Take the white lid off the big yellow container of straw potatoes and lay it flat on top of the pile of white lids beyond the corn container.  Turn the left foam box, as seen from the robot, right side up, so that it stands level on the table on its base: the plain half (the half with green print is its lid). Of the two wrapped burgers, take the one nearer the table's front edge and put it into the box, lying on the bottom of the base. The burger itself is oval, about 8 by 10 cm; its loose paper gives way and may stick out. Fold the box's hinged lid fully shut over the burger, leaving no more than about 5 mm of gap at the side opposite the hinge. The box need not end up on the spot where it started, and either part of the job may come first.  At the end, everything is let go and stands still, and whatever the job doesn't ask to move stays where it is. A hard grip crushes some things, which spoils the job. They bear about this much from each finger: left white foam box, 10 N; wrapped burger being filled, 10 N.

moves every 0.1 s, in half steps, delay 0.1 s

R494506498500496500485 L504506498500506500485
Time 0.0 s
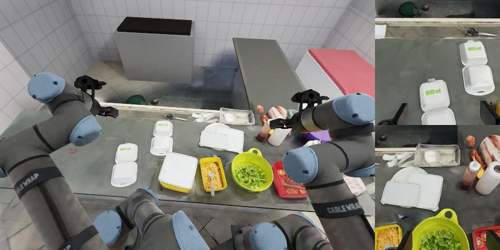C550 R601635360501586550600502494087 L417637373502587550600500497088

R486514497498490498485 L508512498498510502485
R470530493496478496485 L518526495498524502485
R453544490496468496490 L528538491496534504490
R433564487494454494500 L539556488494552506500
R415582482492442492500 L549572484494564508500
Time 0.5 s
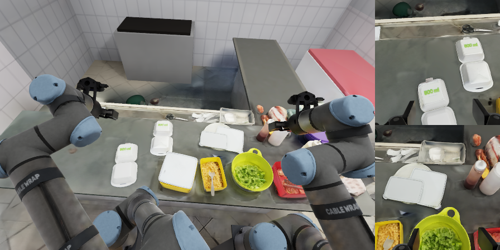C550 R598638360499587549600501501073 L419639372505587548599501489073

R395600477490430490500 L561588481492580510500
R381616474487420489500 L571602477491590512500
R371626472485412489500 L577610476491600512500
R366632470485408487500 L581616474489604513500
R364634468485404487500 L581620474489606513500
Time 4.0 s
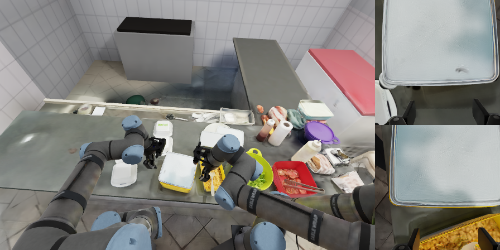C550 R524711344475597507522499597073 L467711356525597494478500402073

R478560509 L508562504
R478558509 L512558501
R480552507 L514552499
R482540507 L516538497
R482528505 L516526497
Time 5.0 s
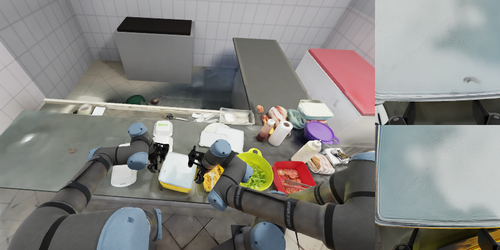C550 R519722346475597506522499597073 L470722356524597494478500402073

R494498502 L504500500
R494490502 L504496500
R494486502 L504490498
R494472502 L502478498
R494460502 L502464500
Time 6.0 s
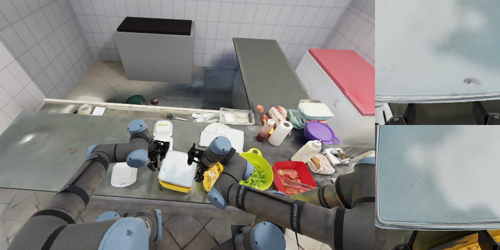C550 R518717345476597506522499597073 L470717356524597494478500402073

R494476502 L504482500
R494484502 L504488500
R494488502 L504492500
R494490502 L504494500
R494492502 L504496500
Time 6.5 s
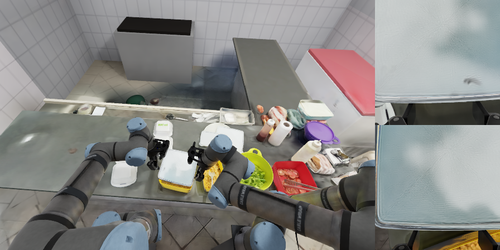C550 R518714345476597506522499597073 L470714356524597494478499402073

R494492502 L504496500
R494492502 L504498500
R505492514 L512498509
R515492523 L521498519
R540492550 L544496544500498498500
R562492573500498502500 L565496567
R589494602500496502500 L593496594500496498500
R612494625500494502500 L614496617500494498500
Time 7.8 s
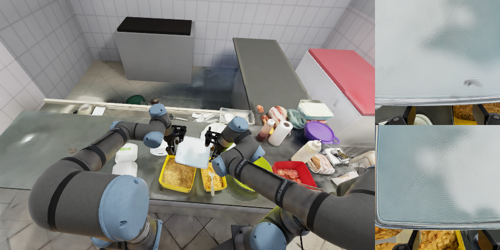C550 R541713371475597505519499598073 L493713379525597495482499402073

R637514648 L639518638500494500500
R631532640 L632534632
R624546634500496502500 L626548626
R618560627 L620562621
R614570621 L614572617502498498500
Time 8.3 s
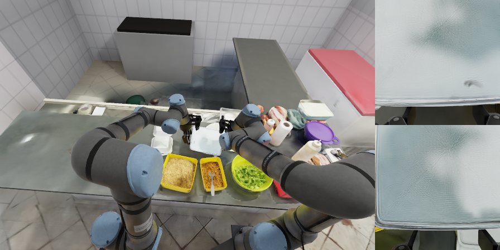C550 R561717393475597505516499599073 L513716400525597495485499401073

R603576611 L605578607
R597580604 L597582600
R578578584 L580580580
R563574567500498500500 L563576565500498500500
R542564546 L542564544
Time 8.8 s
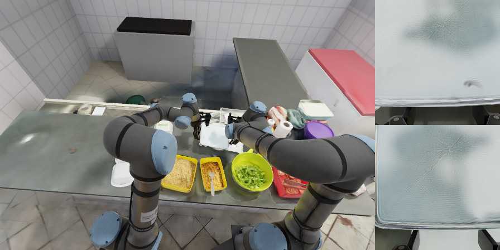C550 R576728409475597504516500599073 L528728415525597496485500401073

R525554529 L525554527
R513538515 L515540515
R506528510 L508528508
R504516506 L502518506
R504508504 L500510504
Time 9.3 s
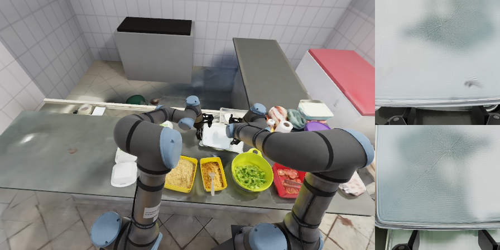C550 R580736413475597504515500599073 L532736419525597496486499401073

R508504502 L496504504
R510500500 L492502502
R514498499 L488498503
R516494499 L482496503
R518482497 L480482505
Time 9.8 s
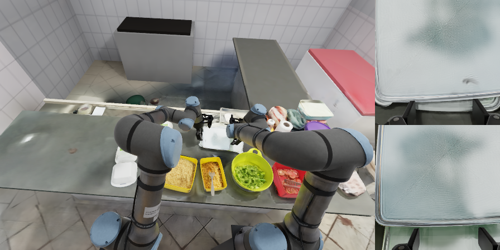C550 R581736413475597504515500599073 L532737419525597496486499401073

R518468497 L480466505
R516444499 L482442505
R514422501 L484424505
R512412501 L488412505
R508406502 L490406504
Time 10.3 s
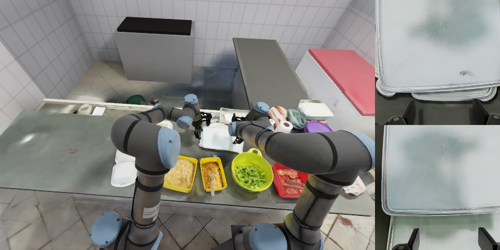C550 R583732412475597504515500599073 L529732419525597496486499401073

R506418500 L492418504
R504430500 L494430504
R502452500 L496450504
R502468502 L496466504
R500480502 L498480502
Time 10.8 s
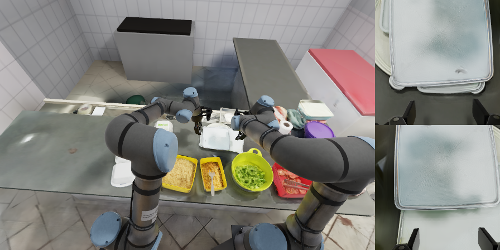C550 R584721412475597504515500599073 L528721420525597496486499401073

R500486502 L498486502
R500490502 L498492502
R500492502 L498496502
R500494500
R500496500
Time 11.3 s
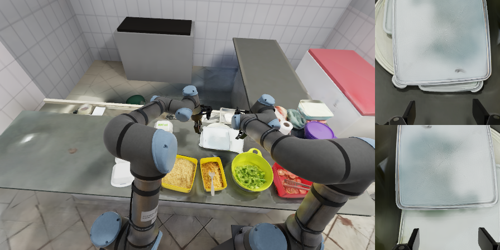C550 R584719413475597504515500599073 L528719420525597496486499401073

hold
hold
hold
hold
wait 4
R508496492500502500513 L494502496498496500487
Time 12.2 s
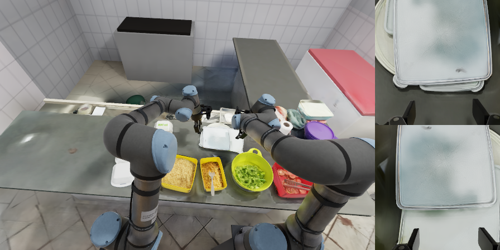C550 R584719413475597504515500599073 L528719420525597496486500401073

R515492485500504500513 L486500495498494500487
R532478466498508498513 L470496491498486502487
R548466452498512498512 L451490488498478502490
R571450429498518496500 L429484483498468504500
R590438410496524496500 L411480478496460504500
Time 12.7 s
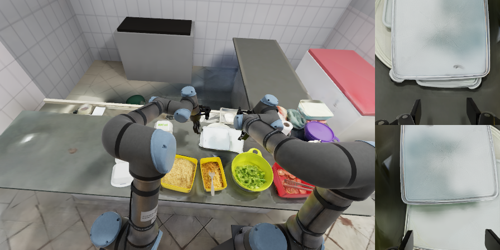C550 R588717409475597504517500598085 L525719419525597496491498400060

R613422387496530494500 L391478471496450506500
R628412370494534494500 L374476468494444506500
R640404359494536492500 L364474464494438506500
R643400351494538492500 L358474463494436508500
R647398349494538492500 L354474461494434508500
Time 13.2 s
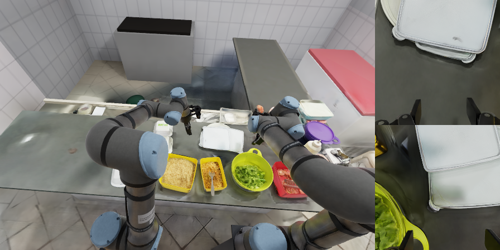C550 R605705393479598506532502595085 L508717415522597499517495402060

R647398347494540492500 L352474461492434508500
R651402347494540492500 L352474459492434508500
R653404349494540492500 L352474459492434508500
R661416352494542492500 L354476459492432508500
R668422358494544490500 L356478459492432508500
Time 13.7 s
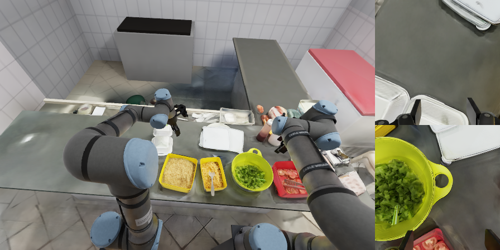C550 R627690370484598506551503586085 L486714409518598502549493413060

R676440366494544490500 L360482461492430508500
R682452373492546490500 L362484460492430508500
R685472387492546490500 L368488462492430508500
R688488401494544492500 L372490464492430508500
R682508417494542492500 L378494466494432508500
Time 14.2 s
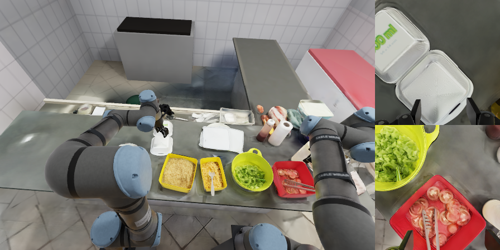C550 R654682351490599506570503572085 L466711403512599504577493437060

R679520432494538492500 L384496467494436506500
R672532448494534494500 L388498467494442506500
R666540460496530494500 L392500469494446506500
R659548471496526494500 L394502469494452506500
R655552477496524496500 L397504471496456506500
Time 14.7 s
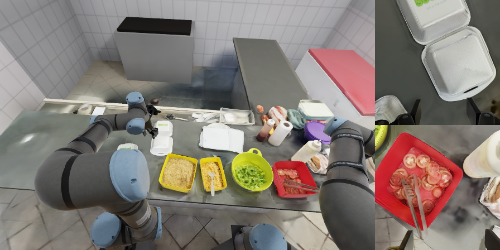C550 R678684342494600504581502558085 L450711399508600504592494462060

R653554481496522496500 L399506471496460504500
R651556483496522496500 L399506471496462504500
R651556485496522496500 L399506471496462504500
R651556485496522496500 L399506473496462504500
R649558485496522494500 L401506473496462504500
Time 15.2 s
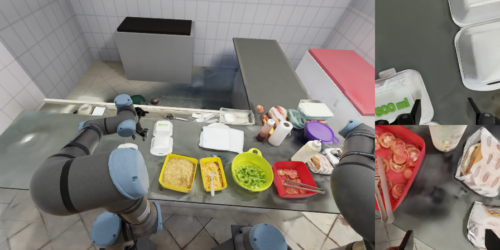C550 R703693338497600503588502547085 L433713394504600502599496486060

R649558485496522494500 L401506473496464504500
R641554485498522496500 L405506472496466504500
R636552488498520496500 L411506474496468504500
R618546488498518496500 L421504478498472504500
R604540489498516496500 L431502479498474504500
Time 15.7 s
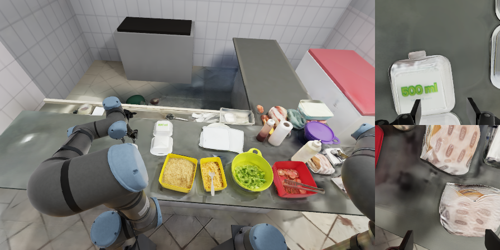C550 R724701336499600501593500537085 L419714390502600500600498504060

R580532492498512498500 L447500484498480504500
R562524493498510498500 L457500488500484502500
R542516496498506500500 L472498493500490502500
R526510497 L482498497500494502500
R514506499 L490498498
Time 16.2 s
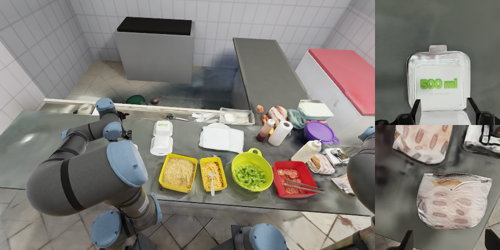C550 R736705335501600500595499531085 L411715388501600499599499514060

R508504500 L494496500
R504502500 L498496500
hold
hold
hold
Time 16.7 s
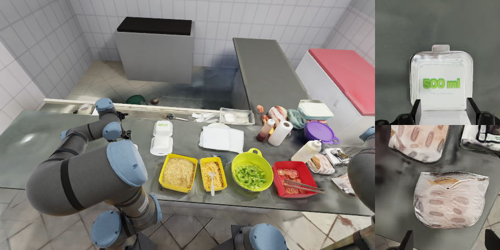C550 R737706335500600500595500530085 L410715388500600499599500515060

hold
hold
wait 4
R500510502 L498510508500500498487
R500522502 L497518518500500500487
R502548506500504498500 L494538542500500498487
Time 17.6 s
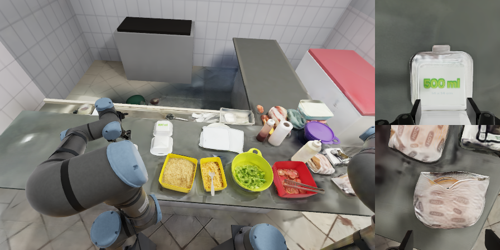C550 R737706335500600500595500530085 L410715388500600500599500515060

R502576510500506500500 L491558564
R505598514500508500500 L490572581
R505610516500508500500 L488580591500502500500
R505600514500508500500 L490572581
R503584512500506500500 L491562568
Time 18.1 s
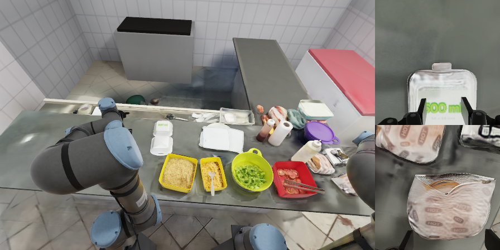C550 R738715336501600500596499528085 L409721396501600500599500515046

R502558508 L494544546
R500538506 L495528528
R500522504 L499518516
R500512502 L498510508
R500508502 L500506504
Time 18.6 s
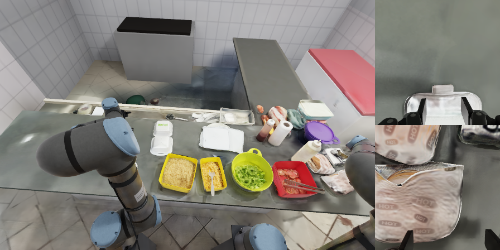C550 R738725337501600500597499525085 L408728404500600500599500514046

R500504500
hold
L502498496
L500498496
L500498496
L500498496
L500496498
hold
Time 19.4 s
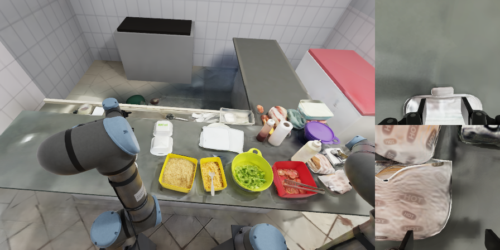C550 R739726337501600500597499525085 L408729405500600500599500514046

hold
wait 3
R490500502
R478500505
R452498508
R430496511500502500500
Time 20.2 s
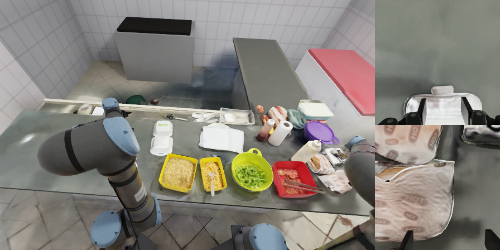C550 R738726337500600500597500525085 L408729404500600499599500514046

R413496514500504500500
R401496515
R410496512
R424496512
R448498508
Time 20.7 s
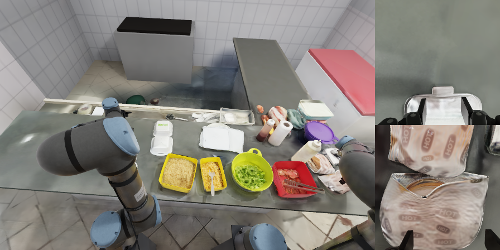C550 R725726339500600500597500524085 L408729405500600500599500514046

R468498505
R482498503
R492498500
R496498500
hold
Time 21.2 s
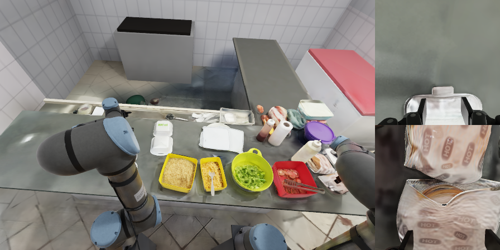C550 R720726340500600500597500524085 L408729405500600500599500514046

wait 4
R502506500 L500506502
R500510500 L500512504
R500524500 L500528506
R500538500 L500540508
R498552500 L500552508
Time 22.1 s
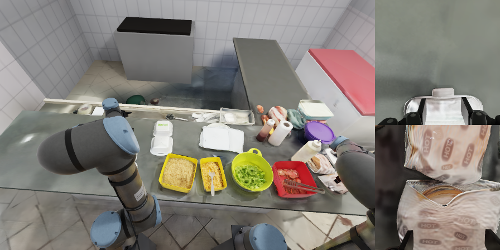C550 R720726340501600500597499524085 L408730405500600500599500514046

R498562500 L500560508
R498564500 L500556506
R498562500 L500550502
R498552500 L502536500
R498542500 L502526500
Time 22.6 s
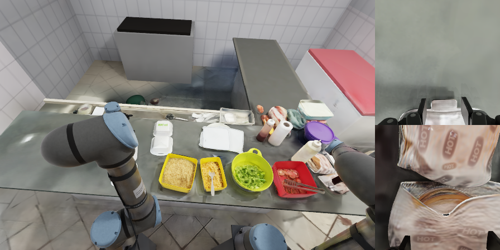C550 R720734340501600500597499524085 L407738406500600500599500514046

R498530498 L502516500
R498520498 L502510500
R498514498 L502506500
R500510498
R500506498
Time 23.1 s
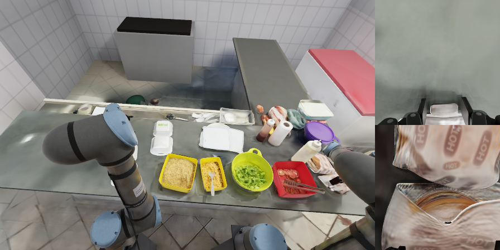C550 R720738340501600500597499524085 L408740406500600500599500514046

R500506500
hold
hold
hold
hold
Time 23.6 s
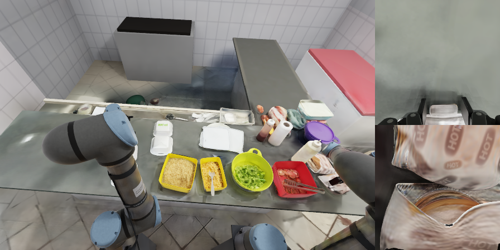C550 R720739340500600500597500524085 L408741406500600500599500514046

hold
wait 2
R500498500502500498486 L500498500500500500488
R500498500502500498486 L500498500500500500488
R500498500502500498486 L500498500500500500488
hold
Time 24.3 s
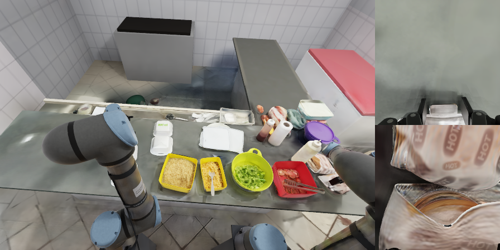C550 R720739341501600500597499524079 L408741406500600499599500514042

hold
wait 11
R500496500 L500496500
R500494500 L500490500
R500480500 L500470500
R500468500 L500452498502500500500
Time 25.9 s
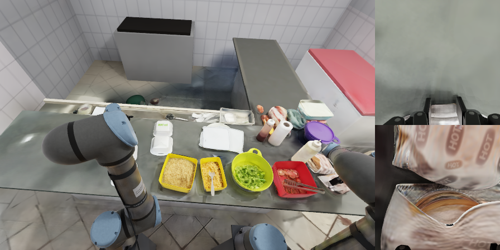C550 R720738340501600500597499524072 L408740406500600500599500514035

R500442500 L500420498504500500500
R500422500 L500392498508500502500
R500398500 L498366498510500502500
R502378500 L498346498512500501500
R500366500 L498330498518500503500
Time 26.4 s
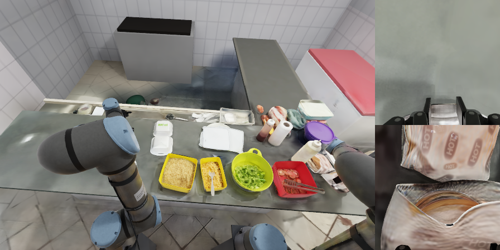C550 R720731340501600500597499524072 L408730406500600502599500514035

R500358500 L498318496522500503500
R500364500 L498322494528500503500
R500372500 L498330494530500505500
R500396500 L498360494528500503500
R500418500 L498388494526500503500
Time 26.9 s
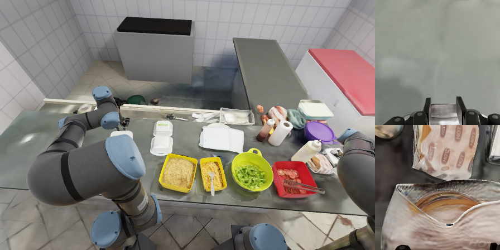C550 R720710340501600500597499524072 L408701406498599514599500514035

R500444500 L498426494518500503500
R500466500 L500456496512500501500
R500480500 L500478496
R500490500 L500490498
R500494500 L500496498
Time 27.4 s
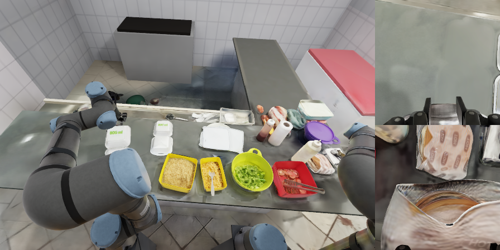C550 R720702340501600500597499524072 L407690406497597524599500514035

hold
hold
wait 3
R488502501 L500496500502502500500
R476500501500502500500 L502492498506502500500
R446498501500504500500 L504480496516506501500
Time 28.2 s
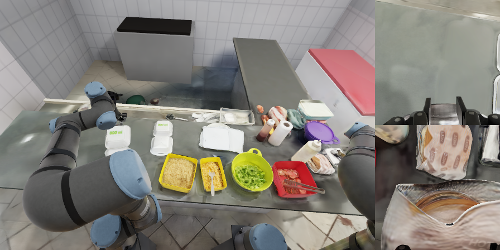C550 R719701340501600501597499524072 L407689405497597524599499514035

R420494502498506502500 L506468496524508501500
R382490504498510502500 L510456492534512502500
R352486503498512502500 L511446487542514502500
R318484505500514500500 L513440483546516504500
R292482504500516500500 L515436479550518504500
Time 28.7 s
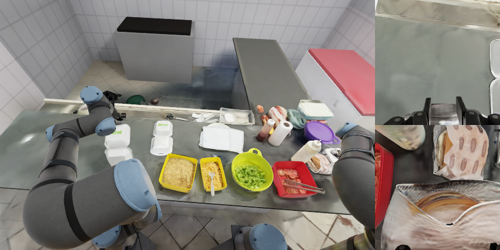C550 R706699341501600500598499520072 L408685404498593537600498509035

R272480505500516500500 L515436473552520504500
R262480503500518500500 L515438471552520502500
R258480505500518500500 L512444467552520500500
R254482506500518500500 L510448465552520500500
R254484510500518500500 L506456462552522496500
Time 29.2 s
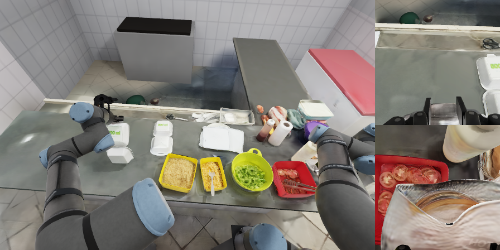C550 R672695342501600501599499511072 L410675401502580561600498499035

R254488512498518500500 L504462460552522496500
R257492517498520500500 L502470458552524494500
R257494521498520500500 L500474458552524492500
R257498527498520500500 L496478456552524492500
R257500533500520500500 L494480452552522490500
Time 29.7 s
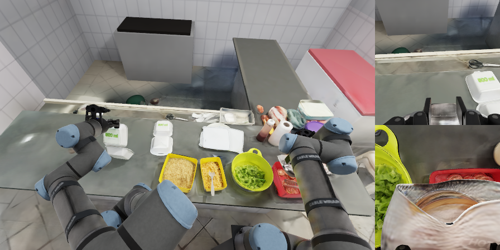C550 R639693345501600500600499502072 L411670395512563577599497487035

R257502535500520500500 L492482450552522490500
R257504537500520500500 L490484450554522489500
R258504539500522500500 L486488449554522489500
R256504540498522500500 L484494455548520490500
R315504529498516500500 L484492461542514490500
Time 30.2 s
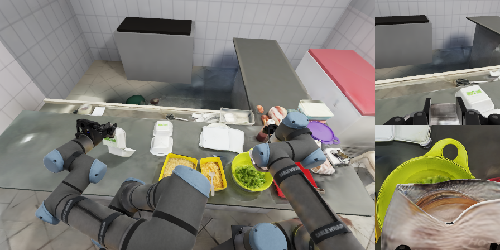C550 R599693352501600501600499491072 L410668387527538588596497472035

R315504529498516500500 L482498463540514490500
R369502520500512500500 L484496467534512490500
R349502525500512500500 L482504463537516488500
R327502530500514500500 L478514459541518486500
R300502537500516500500 L472524455543522482500
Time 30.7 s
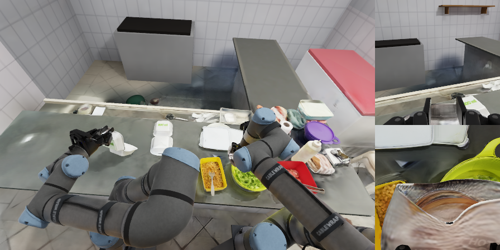C550 R573693356501600500598499483072 L408669382535521591593498464035

R278502542500520500500 L466536452547526480500
R264502543500520500500 L460544450551530476500
R258502543500522500500 L458550452549528476500
R256502544500520500500 L458554456547526478500
R254502544500520500500 L466554466537520482500
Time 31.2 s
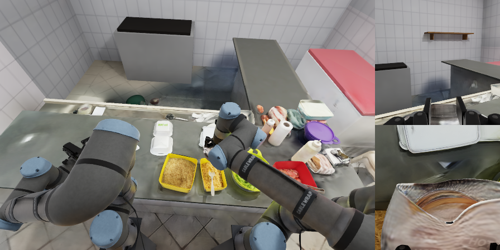C550 R540693363501600500596499473072 L404675375548499588588498452035

R254504544500520500500 L475556475527514487500
R260508543500520500500 L483558485518510491500
R264512543498520500500 L490558490510506494500
R276520543498518500500 L494556496506502498500
R286526540498518500500 L498554498
